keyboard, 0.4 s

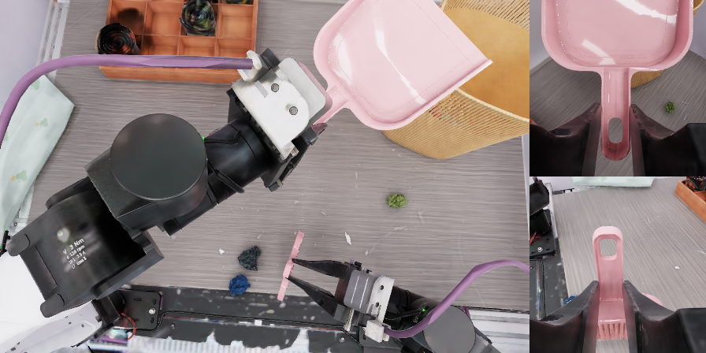R 47 533 -47, -94 5 33, 33 -1 94, 22. L 53 357 133, 79 19 58, 59 0 -81, 25. Camera 751, 0 98 18, 100 0 0

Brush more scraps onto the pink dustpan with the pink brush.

R> x22 L> a40 f25 s5 k2 e5 j5 x25
